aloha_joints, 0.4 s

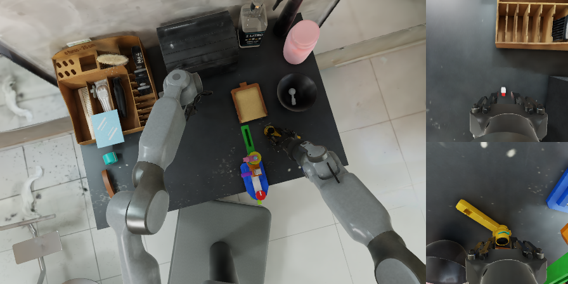R joints 66 70 -130 90 -49 14 7, 624 -83 32, 43 35 -83, -64 77 0, 31. L joints 129 80 -50 -45 102 -29 -67, 665 230 45, 0 1 -100, 90 44 0, 32. Camera 421 114 1150, 12 1 -99, 14 -99 1
[2.247, 1.394, -0.866, -0.777, 1.783, -0.511, -1.162, 0.36, 1.151, 1.222, -2.263, 1.578, -0.859, 0.249, 0.120, 0.35]

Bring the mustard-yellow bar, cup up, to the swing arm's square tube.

[2.294, 1.386, -0.878, -0.777, 1.771, -0.503, -1.116, 0.37, 1.151, 1.222, -2.263, 1.578, -0.859, 0.249, 0.120, 0.20]
